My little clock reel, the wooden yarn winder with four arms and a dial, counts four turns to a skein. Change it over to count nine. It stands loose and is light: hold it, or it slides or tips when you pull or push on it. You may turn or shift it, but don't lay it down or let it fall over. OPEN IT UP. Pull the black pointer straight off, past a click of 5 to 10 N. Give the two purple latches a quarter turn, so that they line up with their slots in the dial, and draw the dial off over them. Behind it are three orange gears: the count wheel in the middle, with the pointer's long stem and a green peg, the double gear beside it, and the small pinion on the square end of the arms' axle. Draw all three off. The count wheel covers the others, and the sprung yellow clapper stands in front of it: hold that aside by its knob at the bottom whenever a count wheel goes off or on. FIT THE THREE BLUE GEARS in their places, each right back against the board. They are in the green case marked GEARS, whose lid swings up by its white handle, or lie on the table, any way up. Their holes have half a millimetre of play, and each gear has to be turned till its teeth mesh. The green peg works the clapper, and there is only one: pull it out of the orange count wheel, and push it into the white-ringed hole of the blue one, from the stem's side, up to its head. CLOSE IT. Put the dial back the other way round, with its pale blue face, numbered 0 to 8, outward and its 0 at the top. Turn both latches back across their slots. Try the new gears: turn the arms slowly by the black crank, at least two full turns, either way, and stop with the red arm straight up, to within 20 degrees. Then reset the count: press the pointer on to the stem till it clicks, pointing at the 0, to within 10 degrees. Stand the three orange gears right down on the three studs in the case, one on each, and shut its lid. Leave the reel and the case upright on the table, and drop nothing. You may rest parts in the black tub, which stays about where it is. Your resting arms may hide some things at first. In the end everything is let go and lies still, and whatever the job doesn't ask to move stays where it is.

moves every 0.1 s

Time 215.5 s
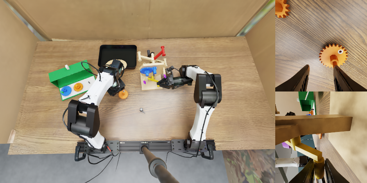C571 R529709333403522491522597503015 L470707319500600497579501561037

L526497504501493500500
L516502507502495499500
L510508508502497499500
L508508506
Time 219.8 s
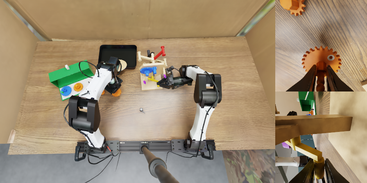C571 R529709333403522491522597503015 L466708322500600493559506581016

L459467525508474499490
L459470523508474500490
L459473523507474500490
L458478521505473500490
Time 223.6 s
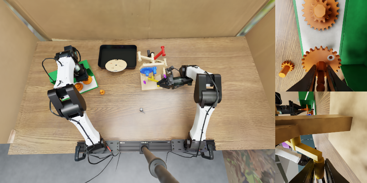C571 R529709333403522491522597503015 L418706342502600500462501592016

L500506499
L500504498
L500502498
hold
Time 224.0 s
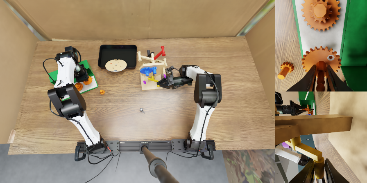C571 R529709333403522491522597503015 L418707342502600500462501592016

hold
hold
hold
hold
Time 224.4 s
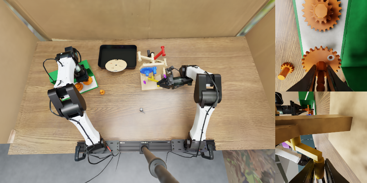C571 R529709333403522491522597503015 L418708342502600499462501592016

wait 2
L500501500
L501503500499500500490
L501505499
L501506499498500500490
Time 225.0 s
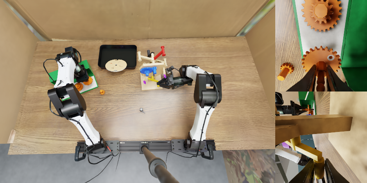C571 R529709333403522491522597503015 L418708342502600499462501592016

L501510498497500499490
L501512498496500499490
L501513499
L501513500499500500490
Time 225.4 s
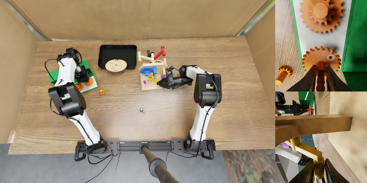C571 R529709333403522491522597503014 L418712342502600498462503592016

L501510500
L501509499500500500490
L501508499501500500490
L501507499
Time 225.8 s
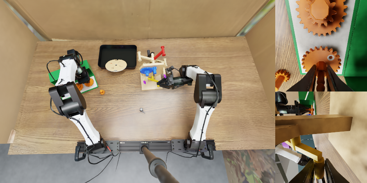C571 R529709333403522491522597503014 L418714342502600498462503592016

L501504499
L501505499
L501504499
L501504499
L501505499
L501505499
L501505499
L501504499
L501503499500500500519
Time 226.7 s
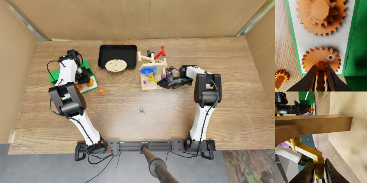C571 R529709333403522491522597503014 L418715342502600499462502592018

L500501500500500500518
L500500499500500500513
hold
L498491505502500501500
L497483511505500502500
L497469512505500502500
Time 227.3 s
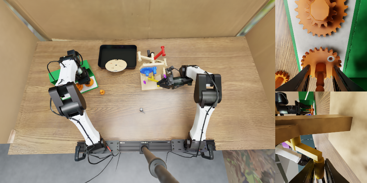C571 R529709333403522491522597503014 L417714342502600499461502592033

L496456512505500502500
L486458501504496501500
L476468491503493501500
L472474484502491501500
